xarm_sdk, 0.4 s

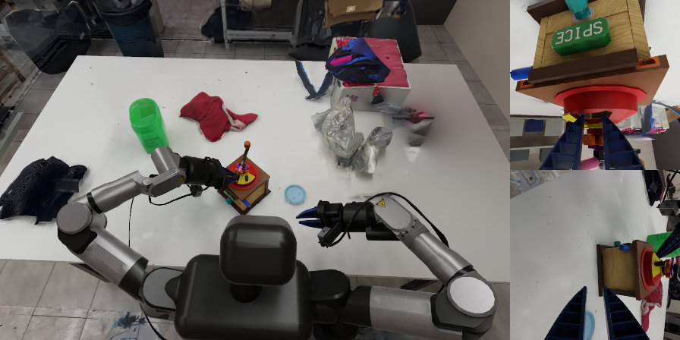R 271 -167 157, 17 79 -59, 46 46 76, 18. L 422 75 169, 37 -60 -71, 85 53 0, 19. Camera -130 -32 1051, 55 3 -83, 5 -100 0
right.set_servo_cartesian([271.0, -166.5, 156.7, 127.8, -16.7, 155.3])
right.set_gripper_position(148)
left.set_servo_cartesian([422.0, 75.0, 169.1, -179.9, 44.9, 121.9])
left.set_gripper_position(158)

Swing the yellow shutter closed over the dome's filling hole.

right.set_servo_cartesian([270.9, -166.5, 156.7, 127.8, -16.7, 155.3])
right.set_gripper_position(147)
left.set_servo_cartesian([415.1, 79.2, 179.1, -179.9, 44.1, 124.5])
left.set_gripper_position(157)
